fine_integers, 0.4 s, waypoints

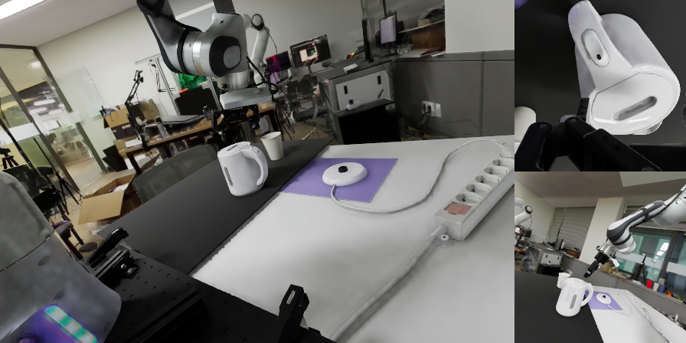R 586 170 211, 5 37 -93, -85 51 16, 88. Camera 26 -420 391, 66 66 -36, 58 -76 -30
58586,16965,21085,-13860,25207,4537,8754

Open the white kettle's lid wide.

59206,20391,21995,-6803,29142,4284,8775
